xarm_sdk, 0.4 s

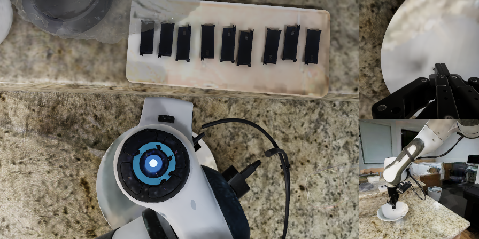R 565 250 35, 2 0 -100, -64 77 -1, 2. Camera 554 222 803, 12 1 -99, 3 -100 -1
arm.set_servo_cartesian([564.8, 250.1, 35.3, -179.2, 0.7, -140.3])
arm.set_gripper_position(18)

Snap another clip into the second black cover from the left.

arm.set_servo_cartesian([630.0, 249.7, 162.1, -179.9, 0.4, -163.4])
arm.set_gripper_position(8)
